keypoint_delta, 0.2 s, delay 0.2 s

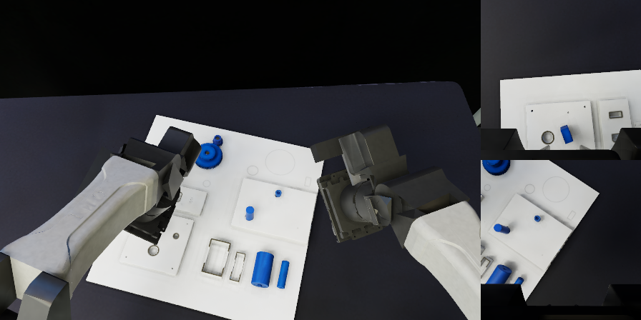R 174 684 259, -14 91 39, 94 0 34, 28. L -153 744 285, -42 89 15, 31 -1 95, 37. Camera 820, 0 87 49, 100 0 0

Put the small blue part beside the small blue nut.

R500500500504500502495500499 L505513518490503479521507482
